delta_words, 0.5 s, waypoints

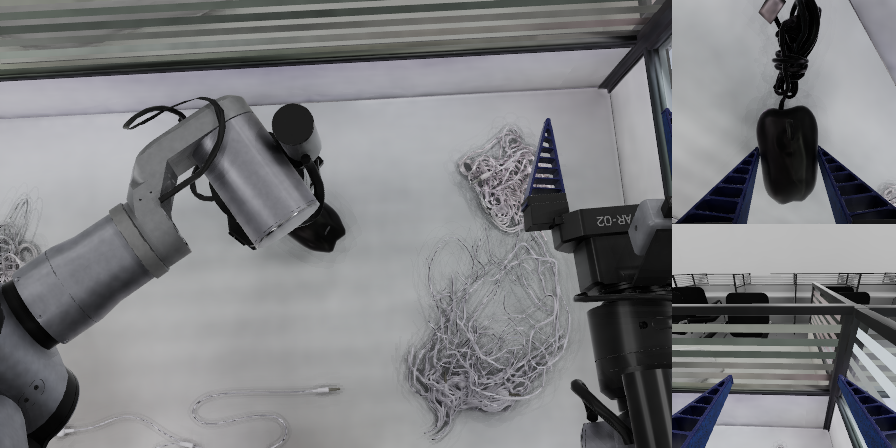R 239 708 224, -9 4 99, 100 0 9, 103. L -58 969 207, 3 99 13, 61 -12 78, 58. Camera 1023, 0 98 19, 100 0 0

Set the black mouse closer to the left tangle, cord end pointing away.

R right 0 L left 41 down 3 near 41 cw 25 close 40
